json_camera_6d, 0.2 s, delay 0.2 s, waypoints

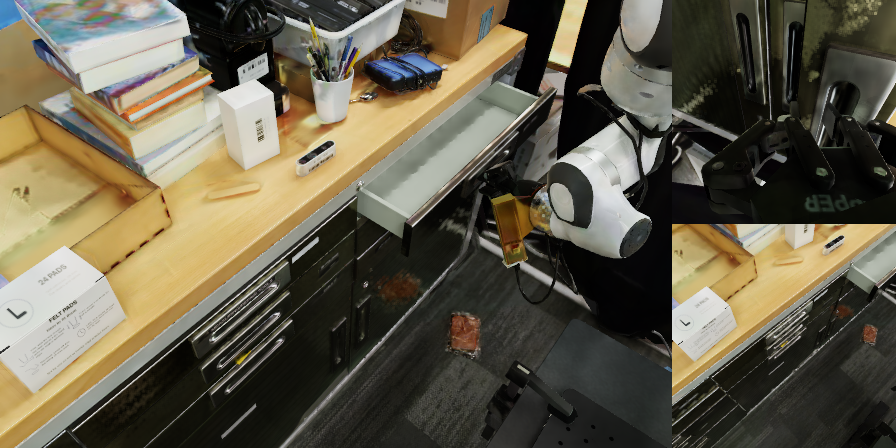R 306 -83 1083, -43 -30 85, -33 -82 -46, 26. Camera 935, 0 -69 -73
{"arm": {"position": [0.306, -0.083, 1.083], "rotation": [-0.841, 0.478, -0.255, -0.329, -0.825, -0.460], "gripper": 0.026}}

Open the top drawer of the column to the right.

{"arm": {"position": [0.363, -0.035, 1.066], "rotation": [-0.840, 0.489, -0.236, -0.373, -0.835, -0.404], "gripper": 0.025}}
